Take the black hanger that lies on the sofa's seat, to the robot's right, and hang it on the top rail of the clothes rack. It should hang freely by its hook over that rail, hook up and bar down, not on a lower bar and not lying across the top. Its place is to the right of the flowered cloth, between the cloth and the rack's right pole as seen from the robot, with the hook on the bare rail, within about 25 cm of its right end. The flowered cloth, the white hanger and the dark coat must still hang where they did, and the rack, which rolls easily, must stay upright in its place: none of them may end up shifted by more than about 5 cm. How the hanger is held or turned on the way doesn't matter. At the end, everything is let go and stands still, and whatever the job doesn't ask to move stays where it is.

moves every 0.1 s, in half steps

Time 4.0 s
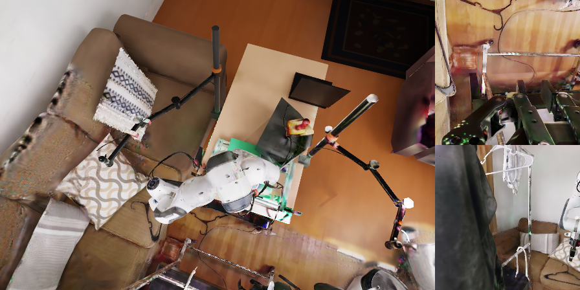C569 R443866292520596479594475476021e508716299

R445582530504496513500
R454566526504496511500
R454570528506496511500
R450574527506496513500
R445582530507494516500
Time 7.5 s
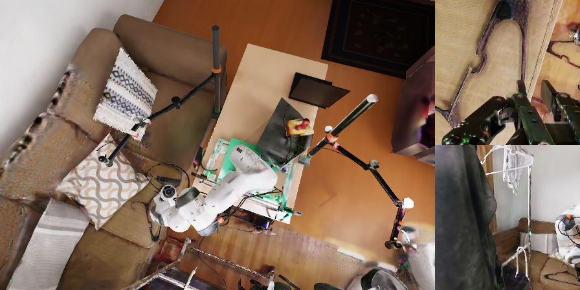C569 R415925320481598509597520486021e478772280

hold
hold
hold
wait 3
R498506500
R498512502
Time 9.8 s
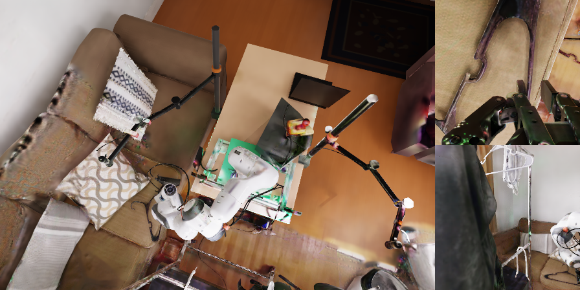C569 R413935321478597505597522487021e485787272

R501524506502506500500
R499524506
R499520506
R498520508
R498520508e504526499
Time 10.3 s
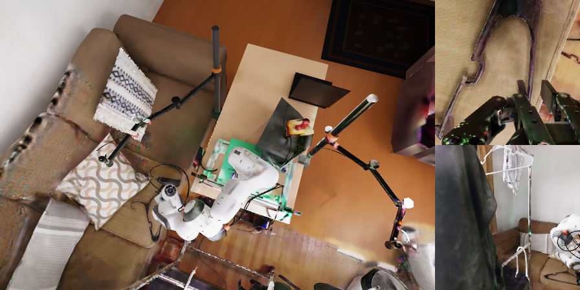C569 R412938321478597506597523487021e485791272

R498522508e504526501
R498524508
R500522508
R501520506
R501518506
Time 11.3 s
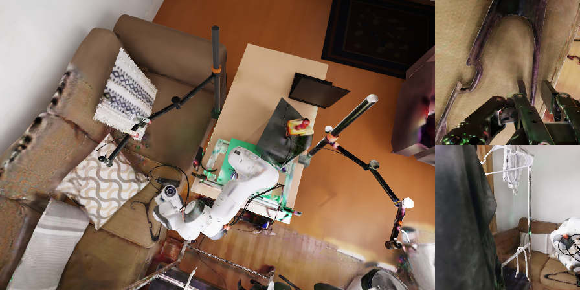C569 R411943321478597506596523487022e485796273

R500500500500500500500
hold
hold
R504502503
R505502505
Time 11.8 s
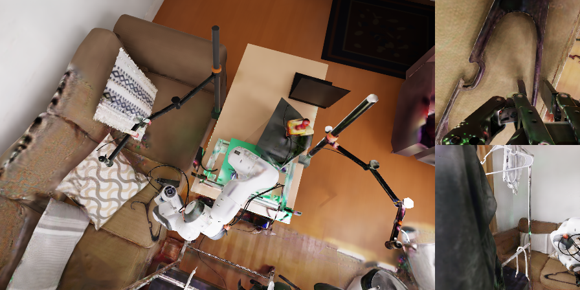C569 R410942320477597506596523488022e486796273

R505502505
R505502505
R504500503
R504500503
R504500503500500500479
R504500503500500500479
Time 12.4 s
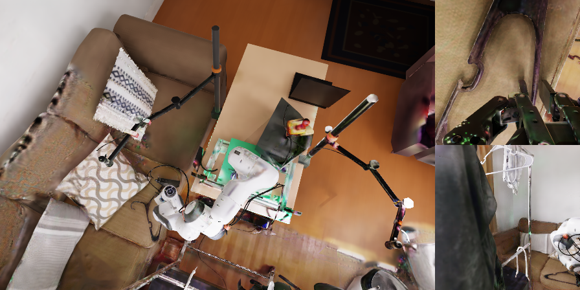C569 R411942321477597506596523487013e486796273

R504500503500500500482
R504496501500500500492
R502496498500500500495
R502496498500500500495
R502496498500500500495
R502496498
R502496498
R502496498
R502496498
R502496498
R502496498
R502496500
R500496500
R500496500
R500496498
R498496498
R498496498
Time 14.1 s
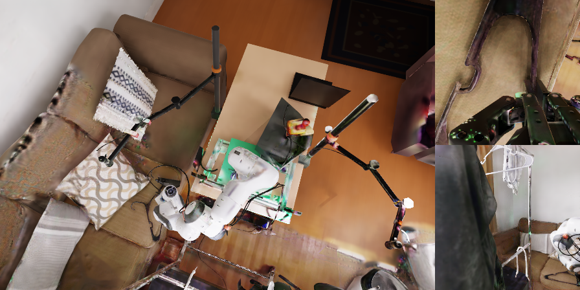C569 R412942321477597506596523487006e486796272

hold
hold
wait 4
R500488502
R498472502
R496440501
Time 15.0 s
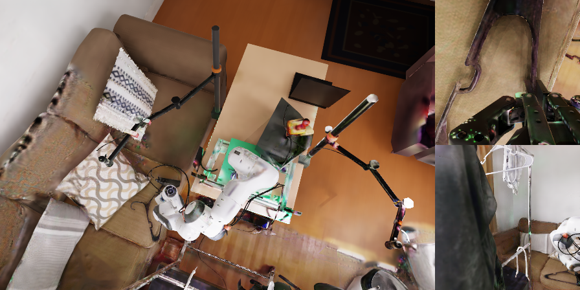C569 R411940321477597506596524487006e486794272

R494412501
R494378497498498498495
R498354491494498497495
R501340484488500498495e527356485
R504332478482502499495e534348492
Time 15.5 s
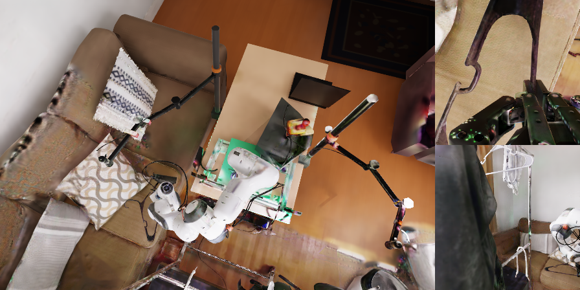C569 R407922322475597506596525488006e487780270

R510332471476502499495
R513334466470504498495
R515336456464504499495
R512336451459502502495
R509334445453502503495
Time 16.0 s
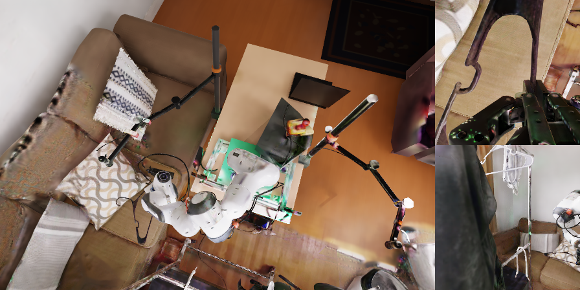C569 R406890317472595488595525481006e493751274

R508332440450502506495
R506330438448502506495e554346588
R506328436449500508495e560354597
R504328438451500509495
R502328439455500510495
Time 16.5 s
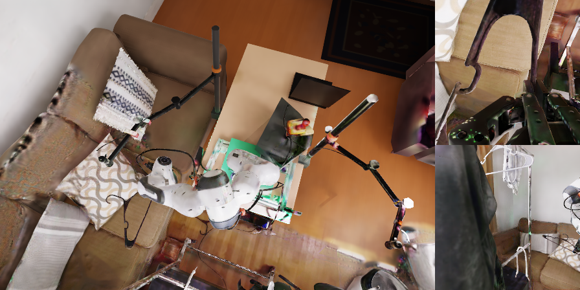C569 R405862308466586462593524472006e501727288

R499328445459500510495
R494326450464500509495
R491324453469500510495
R486322458473502511495
R480322468481502515495
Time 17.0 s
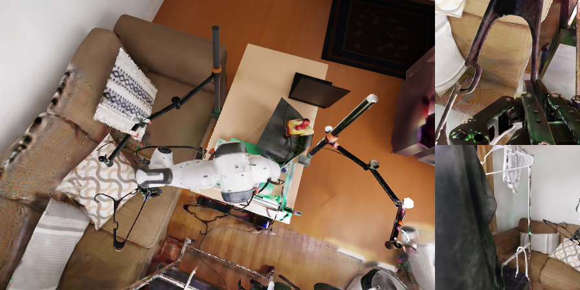C569 R403833301461576448591526469006e515710310

R477322471486504518495
R470320476490504520495
R473352472482504517495e557492711
R462332476481504523495
R457330500495504526495
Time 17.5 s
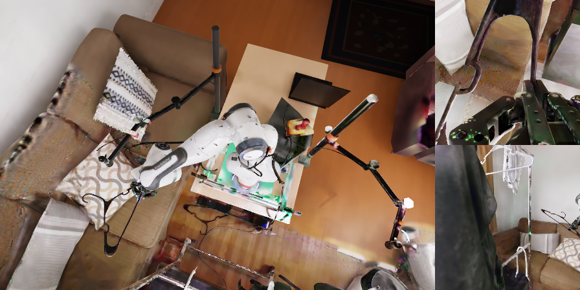C569 R401810297455571446589533469006e526704343

R453326511509506526495
R451322513521508529495
R452326515527510530495
R460328517528510534495
R466332518530510536495
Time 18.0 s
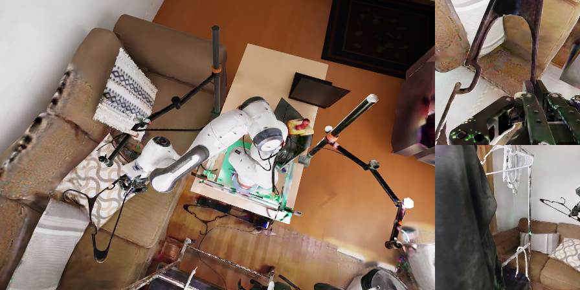C569 R395779298442568454581553475006e540704350

R480334517527510540495
R491334515526510542495
R506338511524510543495
R518346510524510545495
R531356506521510547495
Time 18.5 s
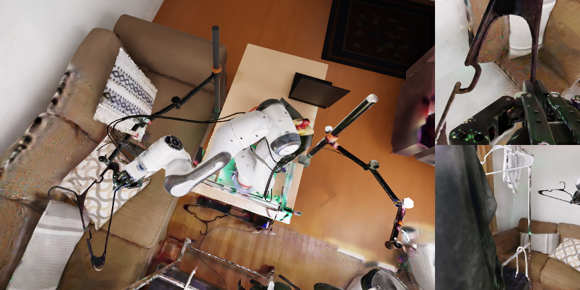C569 R396749300423555467562577485006e555704347

R538364505519508547495
R546372503517506548495
R551374502515506548495
R557378501513506549495
R562382498513504549495
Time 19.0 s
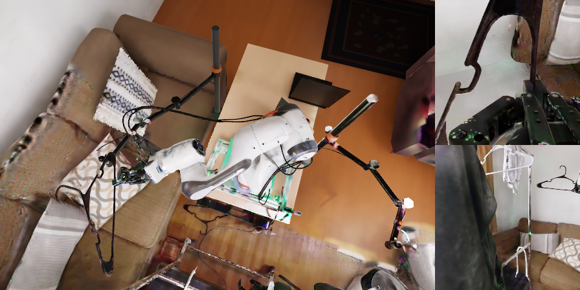C569 R405724300409532474534594495006e570708343

R566386497513504549495
R568388497515502550495
R562402498514502543495
R553416498511502537495
R531446498506502524495
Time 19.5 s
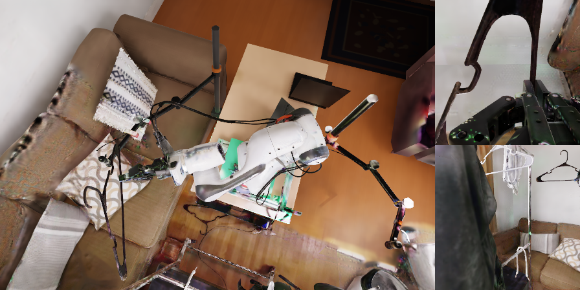C569 R418706300403507476506600503006e581713341

R513470496504500513495
R499486496501500506495
R491492496
R489492496
R487492495
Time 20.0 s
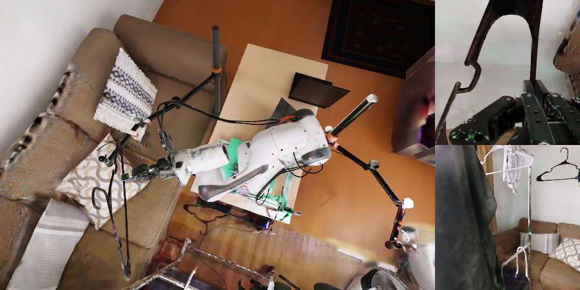C569 R420704300403503476502600505006e584714341

R487492495
R486494497
R488494498
R490492498
R494492499
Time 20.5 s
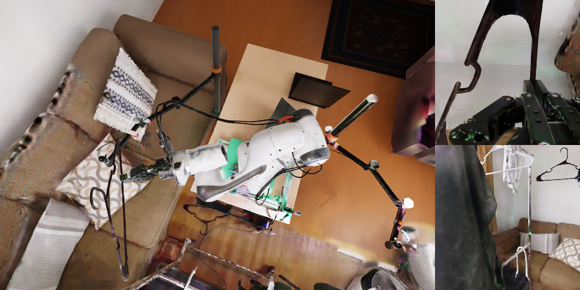C569 R419703299403503476502600504006e582714341

R496494499
hold
hold
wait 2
R509498477
R515494454
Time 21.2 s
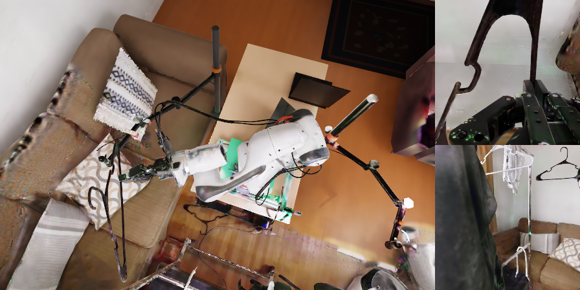C569 R419702298403502476502600503006e582713339

R520490427
R525488413
R526488411
R526488411499500496495
R525488413
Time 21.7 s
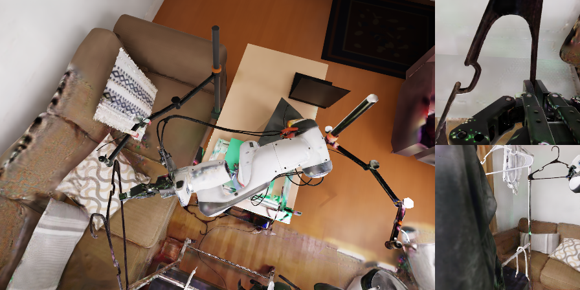C569 R422700281403501474500600504006e584714329

R527486414
R529486414
R529486412
R529486414
R529486414499504496495
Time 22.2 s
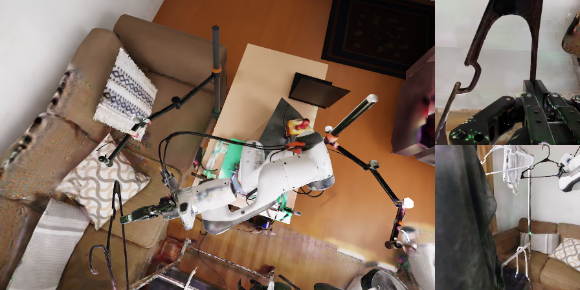C569 R427697263404502473501600503006e587717318

R529486414
R529486416
R527486414499502496495e517534442
R527488414e515532444
R526488419
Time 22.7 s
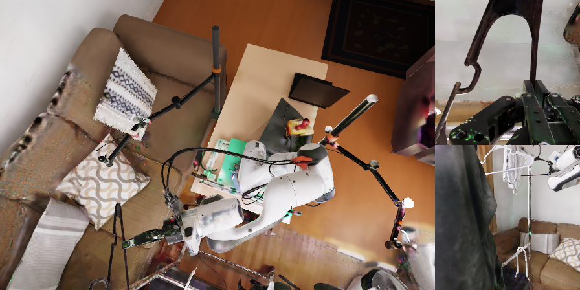C569 R431694246404503472502600502006e589721308

R520492441
R516492450
R514494458
R512496462
R513498464
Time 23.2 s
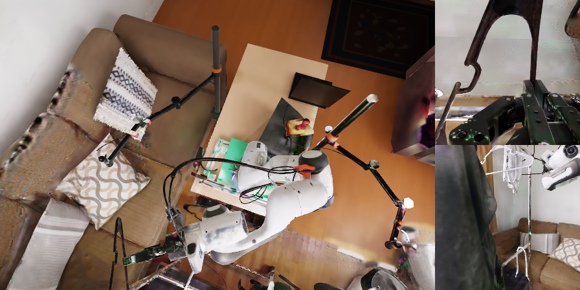C569 R434692237404503472502600502006e589724303

R512500470
R511500476
R510500480
R508500481
R508502479500504498495
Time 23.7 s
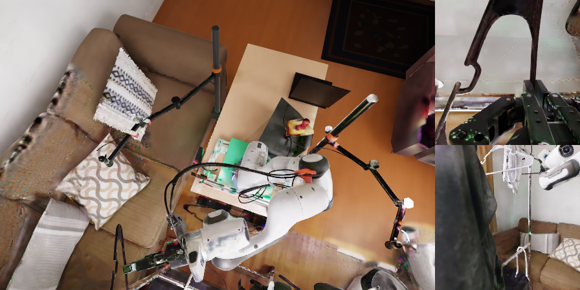C569 R435691232404503472502600502006e589725300

R508502481
R507504487
R507504493
R507506497
R507506497
R505506497
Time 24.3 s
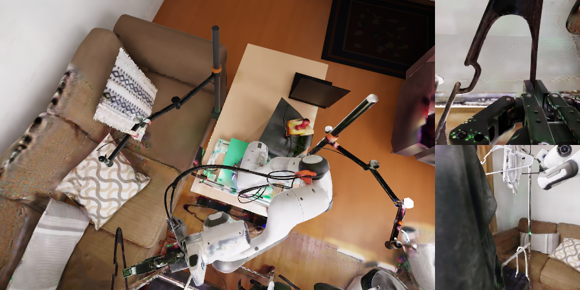C569 R435691230404503471502600502006e589726299

R505506497
R504504499
R504502499
hold
hold
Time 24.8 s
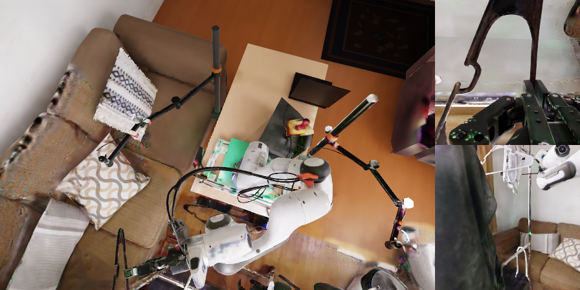C569 R436692230404504474503600503006e590728297

hold
hold
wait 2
R499510494
R498520489
R498532487498498500495
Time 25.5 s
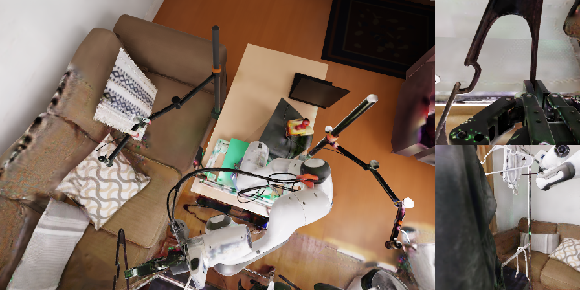C569 R436693229404504474504600502006e590728297

R498536491
R499536496
R500526500
R501520504
R503518505
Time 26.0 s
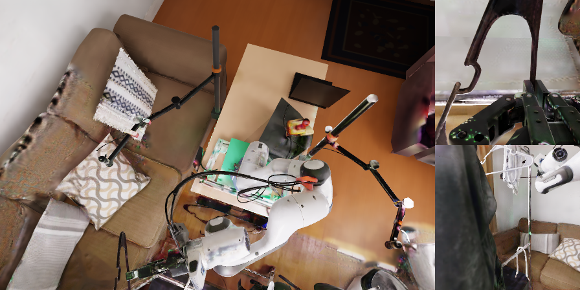C569 R435698228404506473506600502006e590729296

R505518507
R505516505
R505514505
R505514507
R505510507
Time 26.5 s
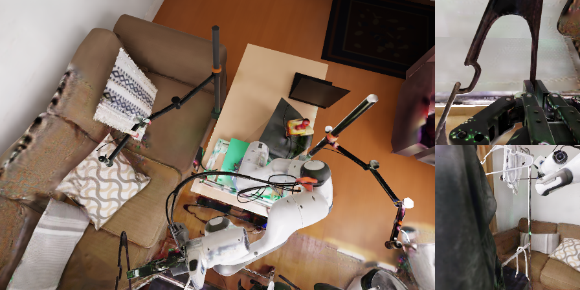C569 R435701228404506473506600502006e590729296

R505508505
R507504503
R508502502
R508502502
R507502503
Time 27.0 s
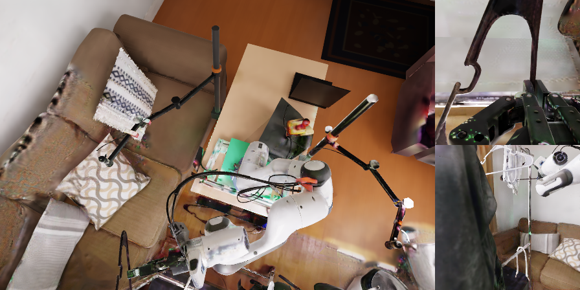C569 R435701228404505473505600502006e590729295

R506504503
R506502503
R504502501
hold
hold
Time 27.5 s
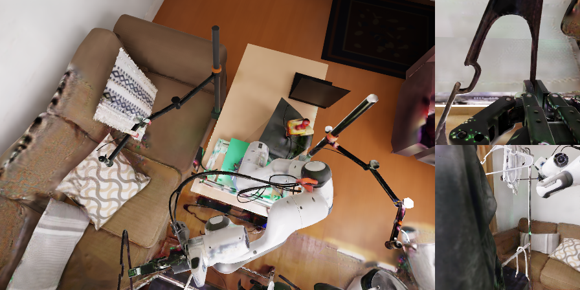C569 R436701229404503473503600501006e591730295

hold
hold
hold
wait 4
R498500500500500498540
R498500500500500498540
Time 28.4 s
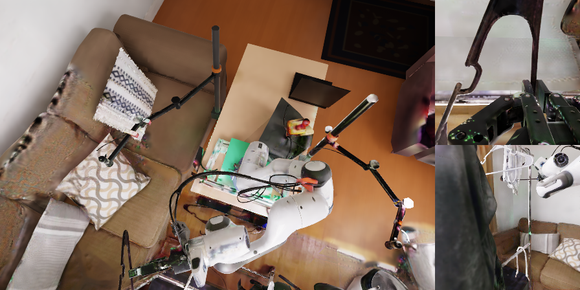C569 R436702229404503473503600501008e591730295

R498500500500500498540
R498500500500500498540
R498500500500500498540
R498500500500500498540
R498500500500500498540
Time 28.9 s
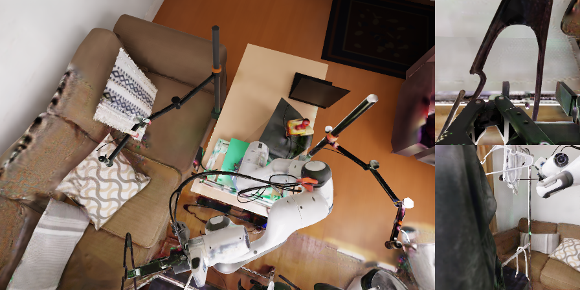C569 R436702229404503473503600501059e591730296

R500500500500500498531
R500500498500500500522
R500500498500500500513
hold
hold
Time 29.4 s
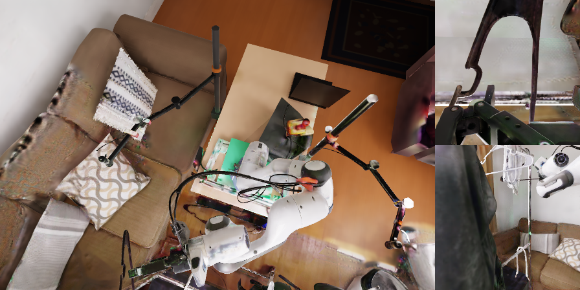C569 R436702229404503473503600501085e591730296

hold
hold
hold
hold
hold
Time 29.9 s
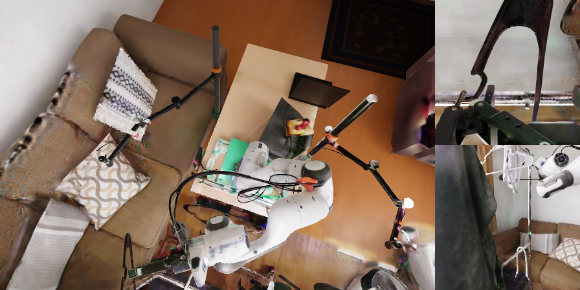C569 R436701229404503473503600501085e591730296

hold
R512500502
R525500507
R551498522502498500500
R574496541502496500500
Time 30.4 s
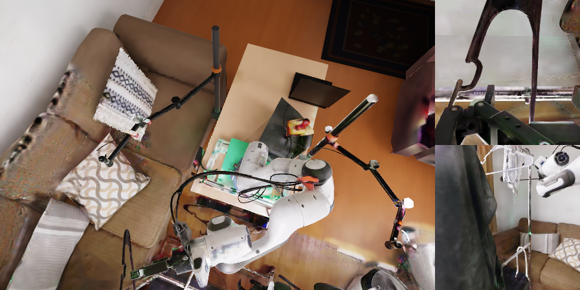C569 R439701228404504472504600501085e593730298

R568498546
R569502562504494503500
R567506574504492503500
R565508582504492503500
R556508570506492503500
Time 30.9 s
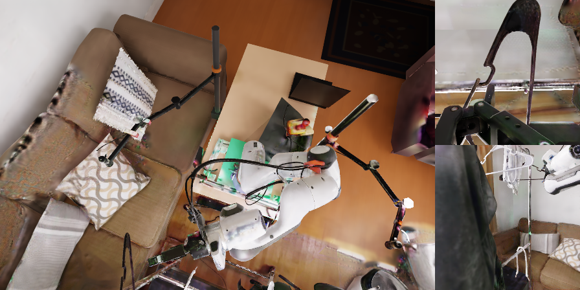C569 R450700237406504466505600499085e601732312

R551508563506492503500
R544508556506494503500
R539508552505496505500
R534508547505496505500
R530508543505498505500
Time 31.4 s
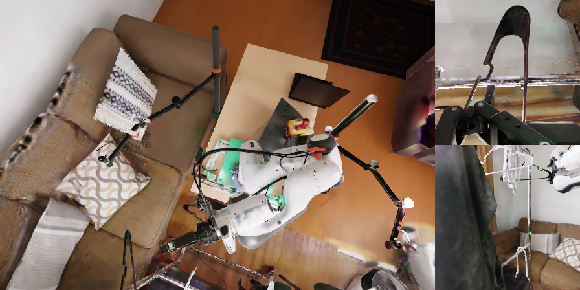C569 R457700244408504462505600499085e605734324

R525506538506498503500
R522506535506498503500
R520504532506498503500
R520504532506498503500
R521506531506498503500
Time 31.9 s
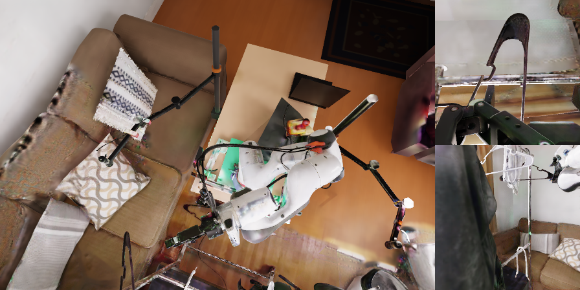C569 R461699247409504460505600499085e607735329

R515506527507500503500
R512506523507500503500
R508506520507502505500
R505506517505502505500
R505506517505502505500
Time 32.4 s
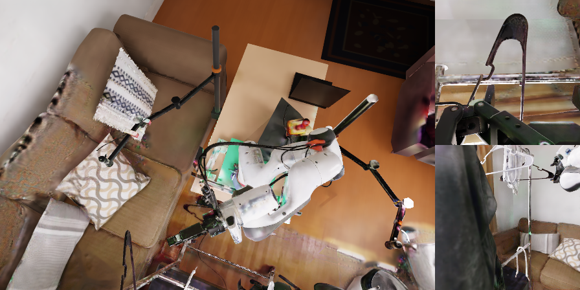C569 R462700248409504459505600500085e608737331

R503506515506502503500
R504504513
R504502509
R503500505
hold
